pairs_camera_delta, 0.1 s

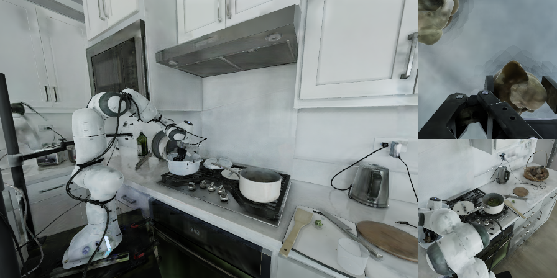R -229 195 1150, -27 88 39, -36 28 -89, 52. Camera 459, -1 -99 -16

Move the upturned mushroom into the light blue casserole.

position x=+6 y=-1 z=+2 rotation rx=-0.2 ry=+0.2 rz=+0.4 grip=-1
